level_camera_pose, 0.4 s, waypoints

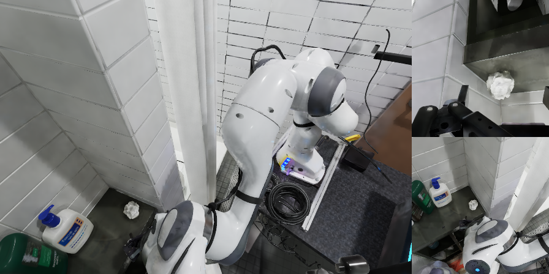R -190 653 193, -48 69 54, -74 1 -67, 85. Camera 838, 0 76 65, 100 0 0
R453663298452569554426501433085

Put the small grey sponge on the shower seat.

R451661299452567556424500435085
